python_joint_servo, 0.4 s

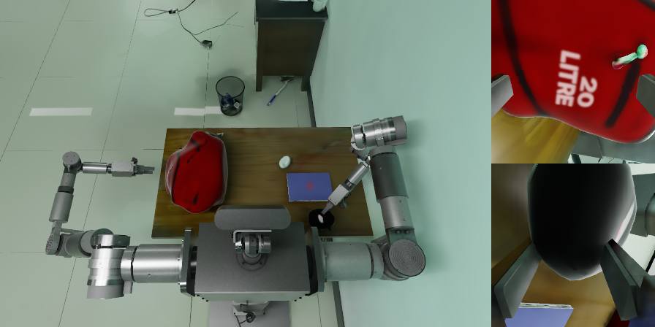R joints 4 90 65 75 -129 -75 -93, 295 -341 68, -47 52 -72, -49 52 70, 37. L joints -100 -45 94 -85 -114 85 13, 458 437 156, 12 -93 -36, -27 -38 88, 80. Camera -155 16 1344, 48 0 -88, -1 -100 0
right.servo_j([0.074, 1.567, 1.141, 1.312, -2.255, -1.306, -1.620])
right.gripper.move(0.037)
left.servo_j([-1.752, -0.778, 1.645, -1.476, -1.987, 1.481, 0.222])
left.gripper.move(0.080)

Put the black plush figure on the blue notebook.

right.servo_j([0.055, 1.569, 1.147, 1.198, -2.256, -1.362, -1.522])
right.gripper.move(0.022)
